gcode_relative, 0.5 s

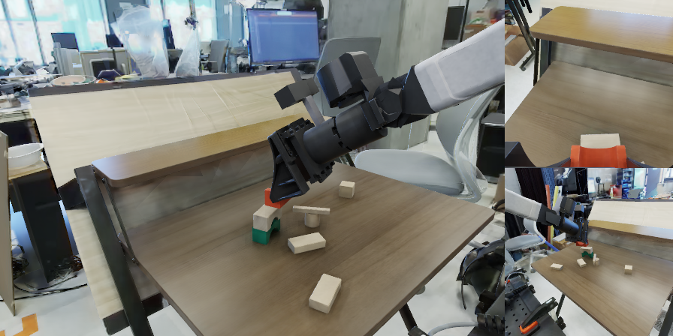R 634 70 105, 78 32 -54, 38 -93 0, 55. Camera 240 419 353, 76 -55 -36, -59 -80 -3

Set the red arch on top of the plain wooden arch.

G91 G1 X0.0 Y-0.2 Z-0.3 A0.0 B0.0 C0.0 S43.9
